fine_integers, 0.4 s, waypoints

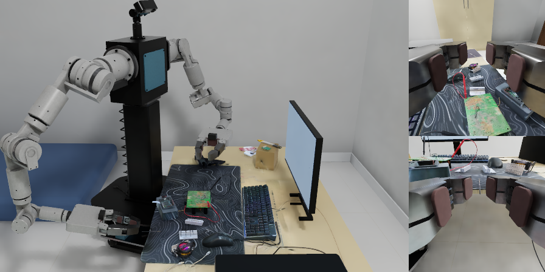R 185 -421 26, 92 36 -19, 35 -93 -4, 34. L 375 -120 258, 8 -99 -8, -100 -7 -4, 44. Camera 940 -1678 962, -32 88 -34, 94 34 0
18525,-42096,2623,-22054,-3651,-18141,3430,37526,-11955,25783,13095,-12580,12500,4422

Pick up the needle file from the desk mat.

19035,-42053,2028,-22133,-3635,-18100,3440,37325,-11968,25610,13078,-12612,12506,4575
